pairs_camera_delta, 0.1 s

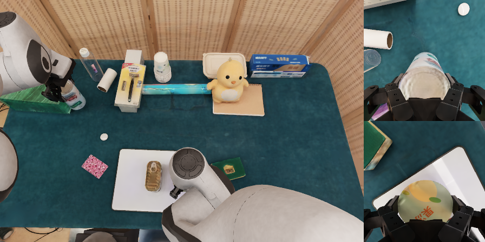R 10 208 776, -1 36 93, -57 76 -30, 79. L -422 -111 814, -1 38 93, -24 90 -37, 63. Camera 856, 1 -37 -93

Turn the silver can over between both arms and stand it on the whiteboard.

R: position x=-6 y=-1 z=+14 rotation rx=-0.8 ry=-0.5 rz=-0.3 grip=-40 | L: position x=+0 y=+0 z=+0 grip=-40
